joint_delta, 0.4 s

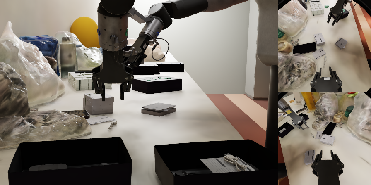R joints -50 66 28 -110 54 23 32, 363 -314 118, 54 53 -66, 58 -80 -18, 36. L joints -70 28 90 -82 -35 32 -47, 429 -40 90, -4 -53 -85, -100 7 0, 35. Camera 497 713 228, -17 -97 -18, -99 17 0

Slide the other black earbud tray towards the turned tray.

R361454653590173212611502 L499499500498500501500501
